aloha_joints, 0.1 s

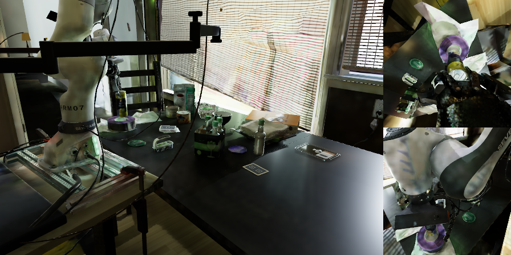R joints 19 17 23 -126 -30 139 111, 432 345 190, 16 -15 -98, 71 70 1, 58. Camera -488 -931 545, 73 60 -33, 64 -77 1
[0.339, 0.292, 0.403, -2.203, -0.518, 2.419, 1.943, 0.66]

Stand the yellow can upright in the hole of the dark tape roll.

[0.346, 0.337, 0.401, -2.169, -0.522, 2.417, 1.949, 0.20]
